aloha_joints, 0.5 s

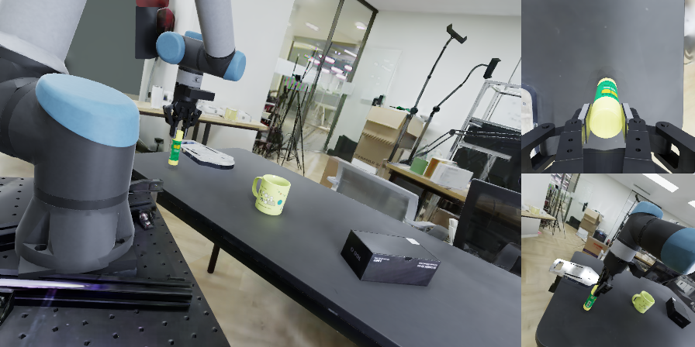R joints -137 -71 112 -133 -89 118, 300 470 106, 1 3 -100, -96 -27 -1, 28. Camera -49 -440 349, 59 75 -30, 80 -53 27
[-2.389, -1.237, 1.958, -2.316, -1.552, 2.055, 0.33]

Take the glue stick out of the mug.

[-2.390, -1.214, 1.968, -2.347, -1.552, 2.054, 0.01]
